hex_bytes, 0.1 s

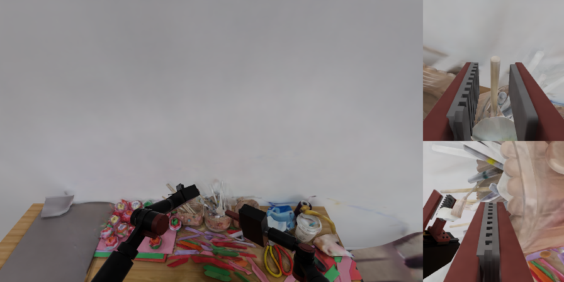R 59 721 464, -76 25 60, 19 97 -16, 0. L -80 677 530, 46 54 71, 75 -66 2, 18. Base. Camera 829, -1 61 79, 100 1 0

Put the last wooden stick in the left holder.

800800800800800800FFF80580B81B800800800BB8800800800
